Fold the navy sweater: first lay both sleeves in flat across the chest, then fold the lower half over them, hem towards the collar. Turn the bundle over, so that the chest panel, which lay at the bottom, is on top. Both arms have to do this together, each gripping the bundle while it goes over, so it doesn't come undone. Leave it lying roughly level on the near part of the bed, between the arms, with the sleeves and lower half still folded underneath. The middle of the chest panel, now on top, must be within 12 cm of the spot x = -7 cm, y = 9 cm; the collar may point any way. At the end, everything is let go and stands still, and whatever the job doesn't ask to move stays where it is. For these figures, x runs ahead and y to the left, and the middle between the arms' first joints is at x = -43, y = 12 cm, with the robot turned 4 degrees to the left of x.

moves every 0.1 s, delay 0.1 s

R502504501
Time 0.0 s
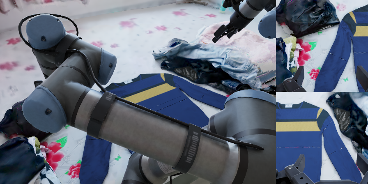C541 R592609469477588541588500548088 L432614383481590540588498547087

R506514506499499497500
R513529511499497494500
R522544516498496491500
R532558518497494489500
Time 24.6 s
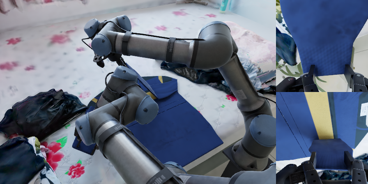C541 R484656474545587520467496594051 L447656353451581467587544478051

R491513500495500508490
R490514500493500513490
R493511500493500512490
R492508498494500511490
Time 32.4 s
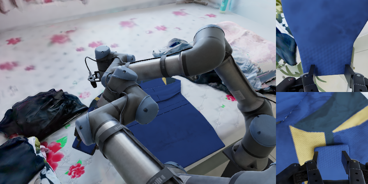C541 R458699467504600502467499594042 L447656353451581467587544478051

R498493500
R499493500
R499493499
R500494499
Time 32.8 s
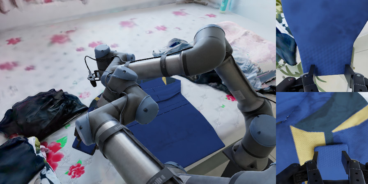C541 R458698467504600502467499594042 L447656353451581467587544478051

R499495499
R499495499
R499494500
R499494499
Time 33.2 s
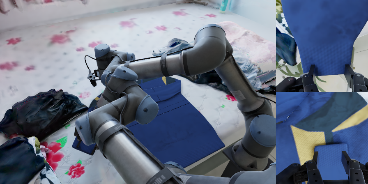C541 R458697467504600502467499594042 L447656353451581467587544478051

R499493499
R499494499
R499496499
R499497499
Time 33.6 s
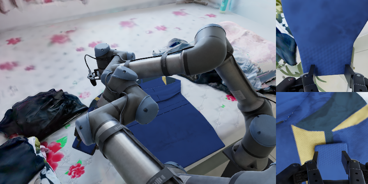C541 R458696467504600502467499594043 L447656353451581467587544478051

R499497499
R499497500
R499498500
hold
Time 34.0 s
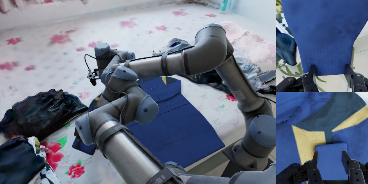C541 R458695467504600502467499594043 L447656353451581467587544478051

hold
hold
R507500504499501499500
R524501514496504499500
R552503527492509498500
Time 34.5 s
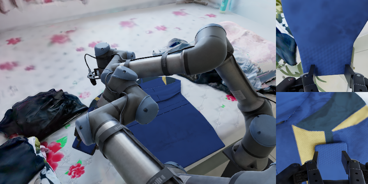C541 R459695468504600501467500595043 L447656353451581467587544478051

R581505537488515498500
R605504541484520499500
R625503537481524500500
R639501527478528501500
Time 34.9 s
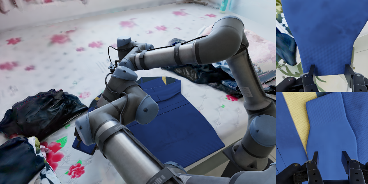C541 R490696480504599484487516598043 L447656353451581467587544478051

R647500512476531503500
R649497495475533505500
R643495478476535508500
R632492462477536510500
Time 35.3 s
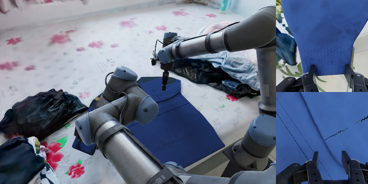C541 R543696482487589457522545586043 L447656353451581467587544478051

R616490450478537512500
R598489443480537513500
R579489441482535514500
R561490443485533513500
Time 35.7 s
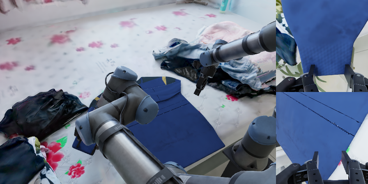C541 R583692463452571449546570554043 L447656353451581467587544478051

R545491449488529513500
R532493457491524510500
R521496469494518508500
R512498481496511505500
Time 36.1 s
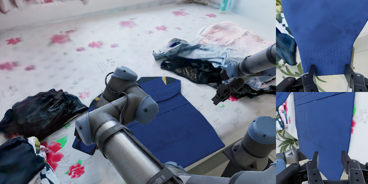C541 R599689445426555462549584526043 L447656353451581467587544478051

R505500492498505503500
R501500498
hold
hold
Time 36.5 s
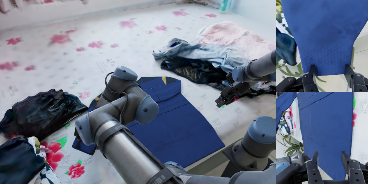C541 R601688442421551466547586521043 L447656353451581467587544478051

hold
L501496503499501501490
L503491507498501501490
L504488510496501502490
L504487511496501502490
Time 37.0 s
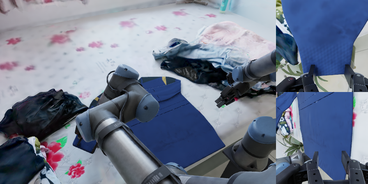C541 R601688442421551466547586520043 L448654355450580467587544476051

L503488511496501502490
L503487511496501502490
L503488510496501502490
L504488510496501502490
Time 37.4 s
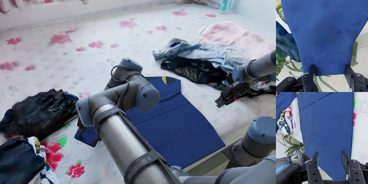C541 R601688441421551466547586520043 L449649359448577463585545473051

L504488510496501502490
L504489511496500502490
L504489511496501502490
L504489512496501502490
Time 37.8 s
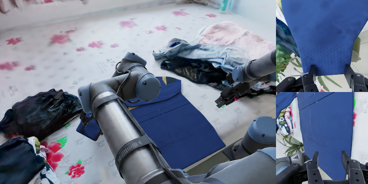C541 R601688441421551466547586520043 L451645362445573460584546470051

L505488512496501503490
L505489512496500503490
L505489511497501502490
L504489511497501502490
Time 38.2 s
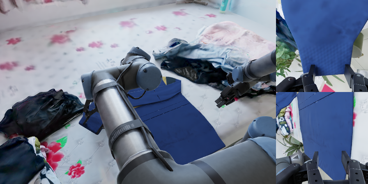C541 R601688441421551466547586520043 L452641366443570456582547467051

L504489511497501502490
L505489512496500502490
L505489513496500502490
L506490513496501502490
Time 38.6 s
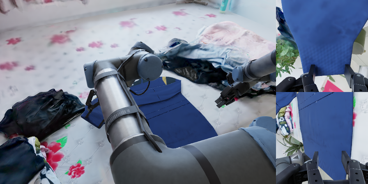C541 R601688441421551466547586520043 L454637370441566454581547464051

L505490512496501502490
L505490512496501502490
L505490512496500502490
L506491512497501502490
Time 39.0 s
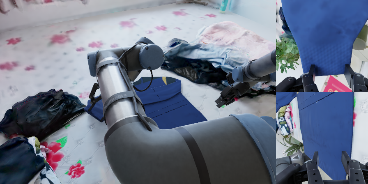C541 R601688441421551466547586520043 L456634375439562451579547461051

L506491512498501502490
L506491513498502501490
L506491514
L506492514498502501490
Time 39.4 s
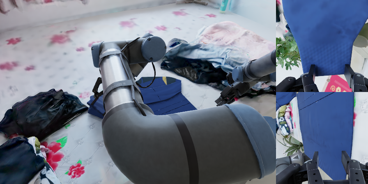C541 R601688441421551466547586520043 L458631379437560450578548459051

L506492513
L506492513498502501490
L506491513498501501490
L507493513498502501490
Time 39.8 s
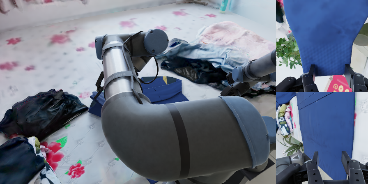C541 R601688441421551466547586520043 L461628384435558450576547456051

L507493513
L507494514500503500490
L507493515
L507494514499503499490
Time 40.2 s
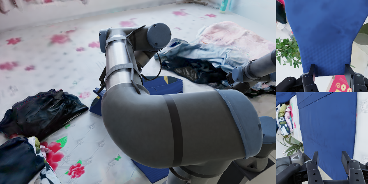C541 R601688441421551466547586520043 L463625388434557451575547454051

L507494514
L507494514499503499490
L507494515500503500490
L507494514500503500490
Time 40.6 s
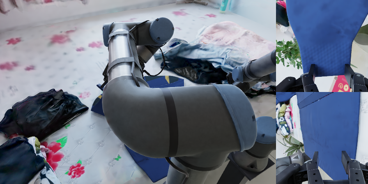C541 R601688441421551466547586520043 L466623393433557452574546451051

L506495514500503500490
L507495514501503499490
L507496514501503498490
L508495515501503498490
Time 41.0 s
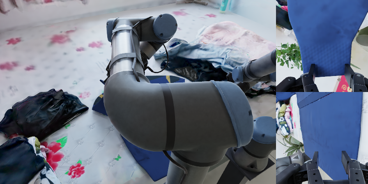C541 R601688441421551466547586520043 L468621398431557455572546448051

L507496515500503498490
L508496515500503499490
L507496515500503499490
L507496514501503499490
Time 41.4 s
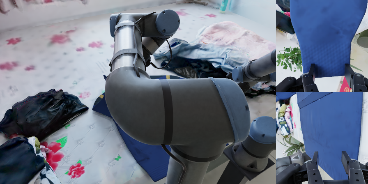C541 R601688441421551466547586520043 L471620403431559458571545446051

L507497515501503498490
L508498515501503498490
L508498516501504498490
L508498515501504498490
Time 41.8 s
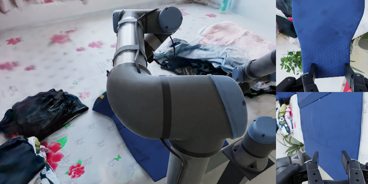C541 R601688441421551466547586520043 L474618409431561461570544443051

L508498515501503498490
L508498515501503498490
L508498515501503498490
L507498515501503498490
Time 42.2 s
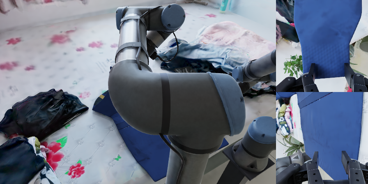C541 R601688441421551466547586520043 L476618414430563465568543441051

L507498515501503498490
L508499515501503497490
L508500516501503497490
L508500516500503497490
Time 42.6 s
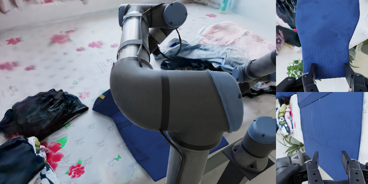C541 R601688441421551466547586520043 L479617419431565468567541439051

L508500516501503498490
L508500515501504498490
L508500515501503498490
L508500515500503498490
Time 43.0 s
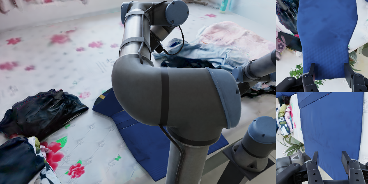C541 R601688441421551466547586520043 L482617424432567471566540436051

L508500515500503497490
L508502515500503497490
L508502515500503497490
L508502516500502498490
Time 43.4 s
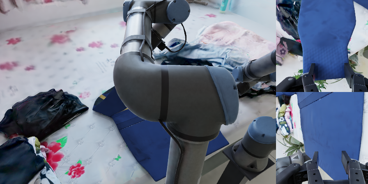C541 R601688441421551466547586520043 L485617430433569474565538434051

L508502515501502498490
L508502516501502498490
L508502515500503498490
L508502515500503498490
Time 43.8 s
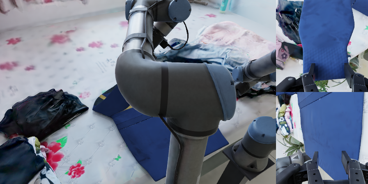C541 R601688441421551466547586520043 L487618435434571476564536433051

L508503514500503498490
L508503515500502498490
L508504516499502498490
L508504515
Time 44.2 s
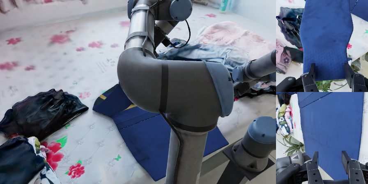C541 R601688441421551466547586520043 L490619440435573478563535430051

L508504514499502498490
L508504514
L508504515499502498490
L507504515499502498490
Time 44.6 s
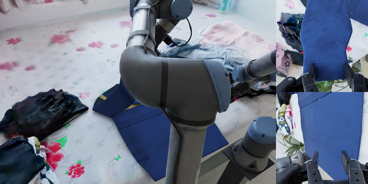C541 R601688441421551466547586520043 L493620445436574478562533429051

L507505514499502498490
L507506514499502498490
L508506514
L508506514499502498490
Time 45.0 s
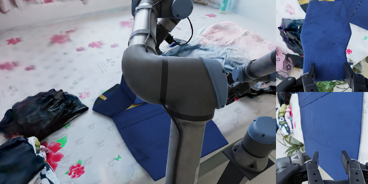C541 R601688441421551466547586520043 L495622450437575479561530427051

L508506514
L508506514498502498490
L507506515
L507506514498501498490
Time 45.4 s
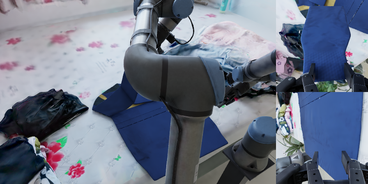C541 R601688441421551466547586520043 L498624455438576479560528425051

L507507513498501499490
L508508513498502498490
L508509513
L507508513499501498490
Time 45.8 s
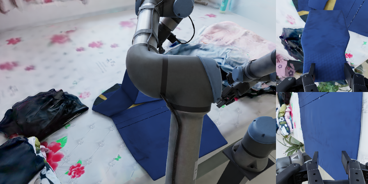C541 R601688441421551466547586520043 L501627460439576478560525424051

L507508513499501499490
L507508513498501498490
L507509513
L507508513498501498490
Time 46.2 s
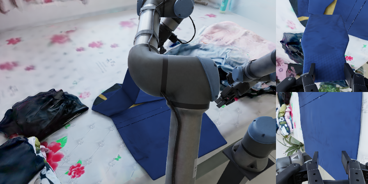C541 R601688441421551466547586520043 L503630465441577477559523423051

L507509512
L507510512498502498490
L507511512
L507511512498501498490
